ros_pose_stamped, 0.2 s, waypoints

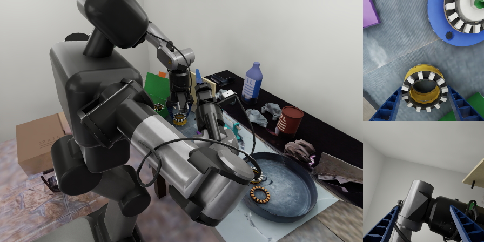R 344 -50 272, 41 87 29, 30 17 -94, 75. L 326 58 38, -2 -8 -100, -94 34 0, 64. Camera -111 -650 659, 42 67 -62, 84 -54 0
right_pose: {position: {x: 0.3441, y: -0.0497, z: 0.2717}, orientation: {x: -0.593, y: 0.072, z: -0.251, w: 0.761}}
right_gripper: {position: 0.0750}
left_pose: {position: {x: 0.3265, y: 0.0580, z: 0.0375}, orientation: {x: 0.574, y: -0.818, z: 0.026, w: 0.033}}
left_gripper: {position: 0.0635}

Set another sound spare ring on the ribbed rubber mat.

right_pose: {position: {x: 0.3440, y: -0.0496, z: 0.2718}, orientation: {x: -0.593, y: 0.072, z: -0.251, w: 0.762}}
right_gripper: {position: 0.0758}
left_pose: {position: {x: 0.3252, y: 0.0576, z: 0.0281}, orientation: {x: 0.575, y: -0.817, z: 0.024, w: 0.036}}
left_gripper: {position: 0.0551}
